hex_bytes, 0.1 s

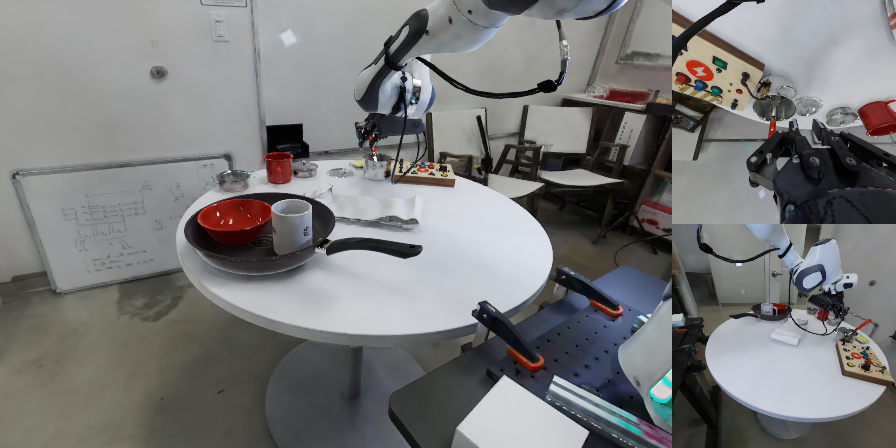R 100 283 1093, -25 82 51, -92 -2 -40, 32. Camera 402, 1 45 89, 100 -2 0

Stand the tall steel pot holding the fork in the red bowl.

7EE7E08098107F97F2A31
